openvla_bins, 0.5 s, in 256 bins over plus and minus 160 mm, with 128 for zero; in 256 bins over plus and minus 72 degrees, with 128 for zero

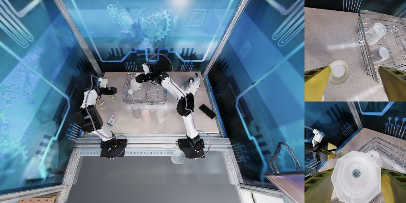R -106 -193 924, -81 -6 58, 54 -43 72, 71. L -350 -98 974, 38 -18 91, 92 6 -38, 92. Camera 953, 0 -51 -86

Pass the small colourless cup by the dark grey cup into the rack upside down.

130 140 148 147 144 108 84 112 136 139 129 115 144 254
